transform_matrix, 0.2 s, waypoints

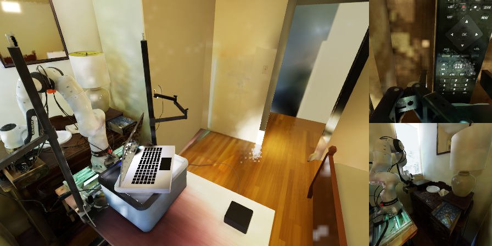R 379 348 38, 24 6 -97, -6 100 5, 70. Camera -1014 479 856, 49 -73 -47, -83 -55 0
matrix: -0.969 -0.065 0.240 0.379 -0.051 0.997 0.062 0.348 -0.243 0.048 -0.969 0.038; gripper: 0.070

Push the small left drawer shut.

matrix: -0.968 -0.064 0.243 0.380 -0.050 0.997 0.065 0.348 -0.246 0.051 -0.968 0.040; gripper: 0.069
